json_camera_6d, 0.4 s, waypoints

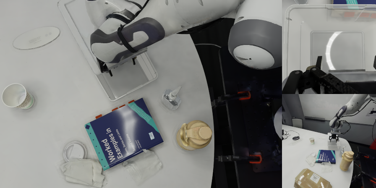R -67 -90 1064, 15 52 84, -88 46 -13, 88. Camera 1130, 0 -21 -98
{"arm": {"position": [-0.067, -0.090, 1.064], "rotation": [0.454, 0.716, -0.530, -0.878, 0.460, -0.130], "gripper": 0.088}}

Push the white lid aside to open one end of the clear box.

{"arm": {"position": [-0.067, -0.094, 1.065], "rotation": [0.454, 0.713, -0.535, -0.873, 0.477, -0.105], "gripper": 0.088}}
